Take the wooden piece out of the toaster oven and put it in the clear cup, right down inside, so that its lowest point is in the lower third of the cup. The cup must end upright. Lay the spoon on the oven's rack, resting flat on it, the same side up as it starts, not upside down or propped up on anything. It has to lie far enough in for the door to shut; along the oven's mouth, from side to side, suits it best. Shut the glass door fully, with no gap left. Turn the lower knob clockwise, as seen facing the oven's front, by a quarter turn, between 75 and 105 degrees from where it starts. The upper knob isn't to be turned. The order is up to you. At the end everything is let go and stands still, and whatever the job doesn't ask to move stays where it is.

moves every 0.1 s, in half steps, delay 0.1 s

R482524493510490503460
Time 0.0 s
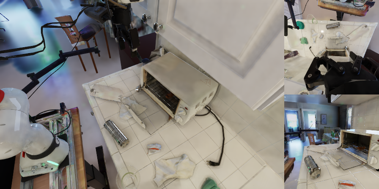C552 R482589369510598482445521581088e376527311

R466548487522480505460
R463550484523478504460
R457562476529474503466
R451568477534470500475
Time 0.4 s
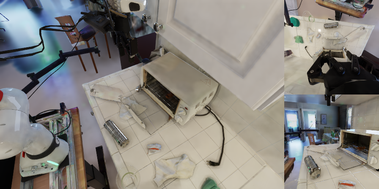C552 R479596368508599491438512577057e373527308

R459554483530476499484
R476562485531480495493
R495570493533482489500
R501558496528486489500
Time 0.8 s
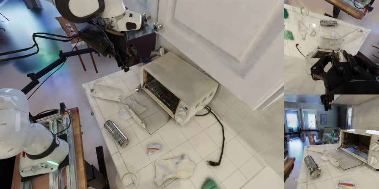C552 R476606366508600505430502571041e367528303

R517562499526492485500
R533560507527496481500
R545562512527498478500
R553568511527498478500
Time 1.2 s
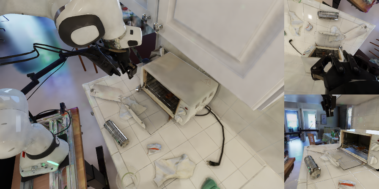C552 R481615366516597517429499570041e367529301

R559570511527500478500
R565572513527500478500
R552554510520500483500
R555554510518500482500
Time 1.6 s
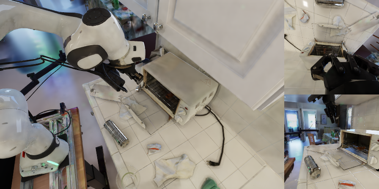C552 R489626368526592528429498571041e372528301

R559554514520502480500
R568562513522502477500
R554554507516502482500
R557560504514502480500
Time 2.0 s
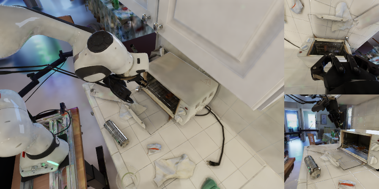C552 R497634370535586538430497572041e382527302

R557550507514502480500
R551542504510502482500
R553536503507500485500
R554528504506500484500
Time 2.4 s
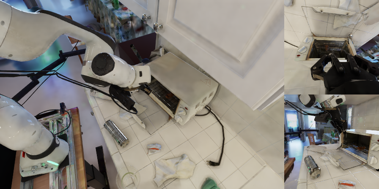C552 R502642371540580544431495573041e393527305

R551518504505500485500
R557522504504502483500
R556518506504502483500
R567534510510502479500
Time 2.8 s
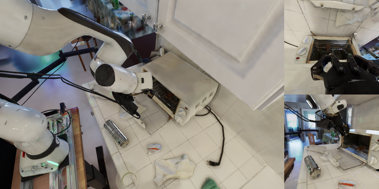C552 R506646371545576547432495573041e400528312

R577542511511502478500
R576540507508502478500
R575540501505502478500
R568536500506502481500
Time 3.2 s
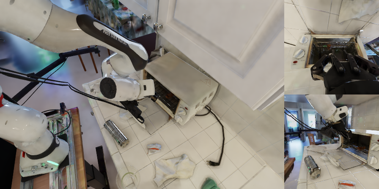C552 R513652374551568552433494574041e404531324

R562532501506502481500
R555528497506502484500
R549522495505502485500
R544514495503502487500
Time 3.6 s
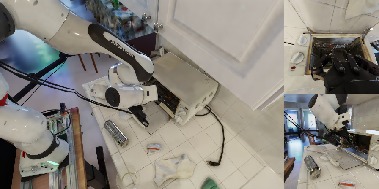C552 R519658375555563554433494574041e407534333

R538510496502502488500
R535506496502502488500
R534506497502502488500
R532506496503500490500
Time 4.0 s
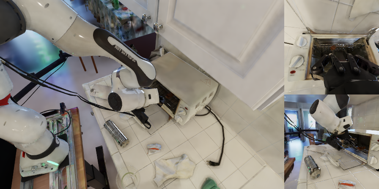C552 R522660375557560555434495575041e409536338

R528504495502500491500e518510510
R525500492501500493500
R521496494501502493500
R517492499500500494500
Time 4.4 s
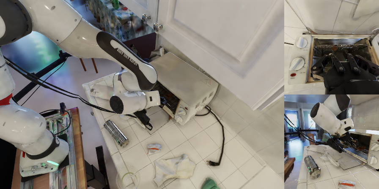C552 R524662374558559556434495575041e411538340

R513492500500500494500
R512492502
R511494499
R507496498
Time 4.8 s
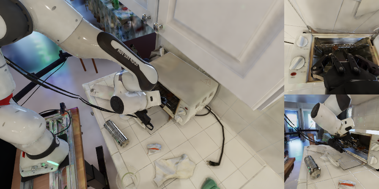C552 R525661375559558556434496575041e411538340

R504498498
hold
hold
hold
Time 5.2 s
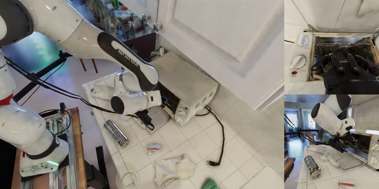C552 R526661374560558556434497575041e412538340

R511518509
R521536518
R532554524
R539566528
R533556520
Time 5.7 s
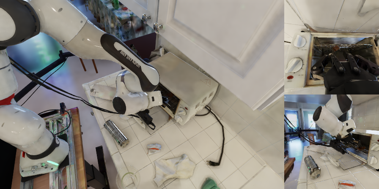C552 R528665377560557556433497574041e414541344

R524540512
R515522505
R509508502
R480502483
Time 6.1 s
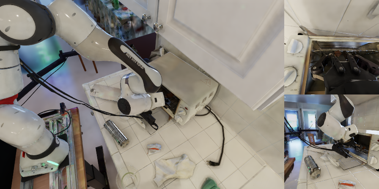C552 R531669379560557556433499574041e417545349

R455502464
R453502463
R432502444
R418502433
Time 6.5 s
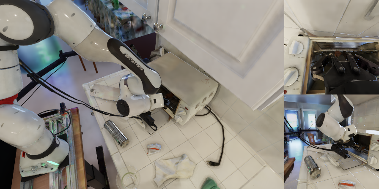C552 R528669377560557556433497574041e416544347

R424502438
R421502435
R426504439
R429504442
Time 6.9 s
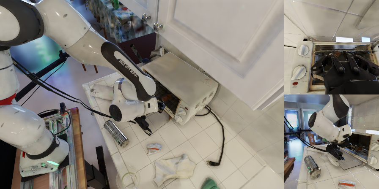C552 R521669371560557556433497574041e414540342

R436504448
R442504453
R449504459
R453504463
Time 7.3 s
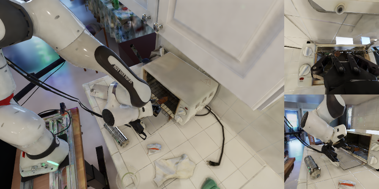C552 R516669367560557556433497574041e412537338

R456504465
R458504466
R459504468
R459504468
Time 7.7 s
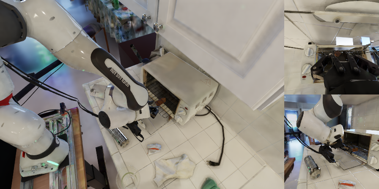C552 R513669364560557556433497575041e411536335

R464504472e480488486
R468504476e482490490
R473504479
R475504484
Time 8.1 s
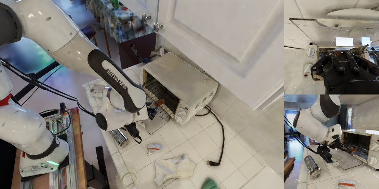C552 R511669363560557556434497575041e410535334

R476506485
R478506486
R479506487
R482504490
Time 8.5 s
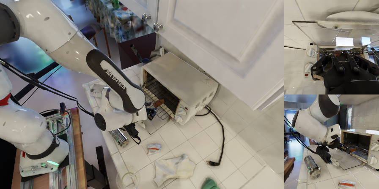C552 R510669362561557556434497575041e409535334

R487504494
R491504498
R494504500
R499504502
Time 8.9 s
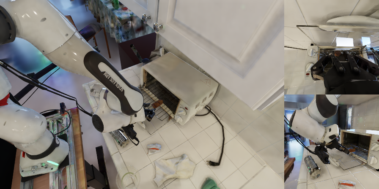C552 R509669360561557556434497575041e409534333

R499504502
R499504502
R499504502
R499504502
R500504503
R500504503
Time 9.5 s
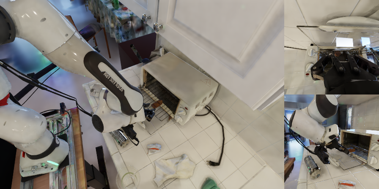C552 R508669361560557556434497575041e409534333

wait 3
R510500506505500504500
R522498511509500508500
R524496515512500510500
R530494518513500509500
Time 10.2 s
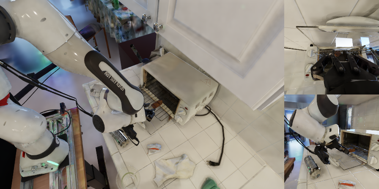C552 R508669361558558557433493574041e409534333

R528494516510502506500
R525494514509502502500
R522494511506502500500
R521494510506500500500
